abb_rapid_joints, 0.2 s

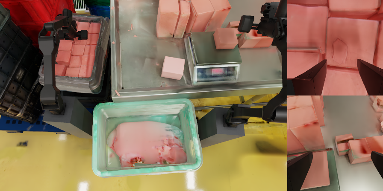R joints -1 73 85 -52 1 1, 355 -445 270, 77 -2 -64, -2 -100 0, 86. L joints 6 160 119 -36 0 2, 542 502 -199, 22 2 -97, 8 -100 0, 44. Camera -246 -2 916, 35 1 -94, 7 -100 1
T_ROB_R: MoveAbsJ [-0.7,73.0,84.7,-51.6,0.5,0.5], vmax, fine, tool0;
T_ROB_R: g_MoveTo 86.0;
T_ROB_L: MoveAbsJ [6.5,160.4,119.4,-35.9,0.2,1.8], vmax, fine, tool0;
T_ROB_L: g_MoveTo 43.5;

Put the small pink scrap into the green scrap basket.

T_ROB_L: MoveAbsJ [6.4,160.5,119.8,-36.1,0.2,1.5], vmax, fine, tool0;
T_ROB_L: g_MoveTo 43.4;
